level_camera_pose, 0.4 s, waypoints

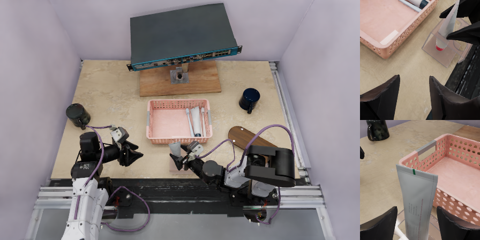R -3 863 329, -71 6 71, 71 5 70, 53. L -161 837 319, 82 34 47, 56 -25 -79, 42. Camera 970, 1 88 48, 100 -1 0
R499716332429506571571505570053 L460709330582534547556475421042

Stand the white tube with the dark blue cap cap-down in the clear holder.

R506713326431516570571504570052 L460709330582534547556474421042
